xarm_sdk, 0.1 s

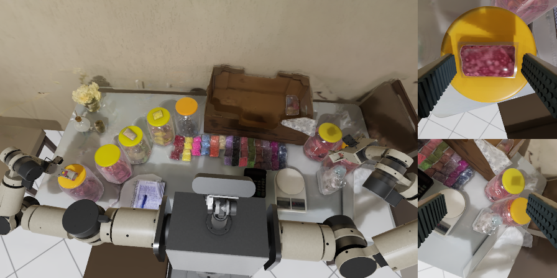R 335 -437 461, 57 -1 -82, 50 -79 35, 76. L 226 645 246, 23 -6 -97, -27 -96 0, 63. Camera -172 32 1280, 52 2 -86, 8 -100 2
right.set_servo_cartesian([335.2, -436.6, 461.0, 156.7, -26.9, 43.1])
right.set_gripper_position(850)
left.set_servo_cartesian([226.0, 644.8, 245.6, -180.0, -13.6, -15.5])
left.set_gripper_position(713)

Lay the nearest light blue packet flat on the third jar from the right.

left.set_servo_cartesian([226.9, 644.8, 257.5, -180.0, -13.8, -15.5])
left.set_gripper_position(721)
